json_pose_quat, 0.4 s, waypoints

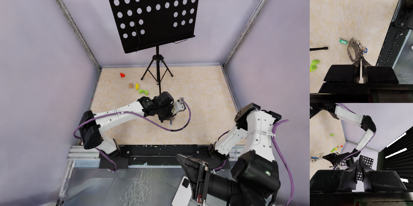R -75 -47 411, 32 93 -20, -18 26 95, 9. L 177 -34 151, 11 -56 -82, -97 -23 2, 2. Camera -111 19 860, 48 3 -87, 0 -100 -4
{"right": {"position": [-0.075, -0.047, 0.411], "rotation": [0.183, 0.030, 0.774, 0.606], "gripper": 0.009}, "left": {"position": [0.177, -0.034, 0.151], "rotation": [0.195, 0.751, -0.588, 0.229], "gripper": 0.002}}

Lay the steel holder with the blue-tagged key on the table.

{"right": {"rotation": [0.186, 0.032, 0.773, 0.605]}, "left": {"position": [0.156, -0.024, 0.127], "rotation": [0.180, 0.763, -0.577, 0.228], "gripper": 0.000}}
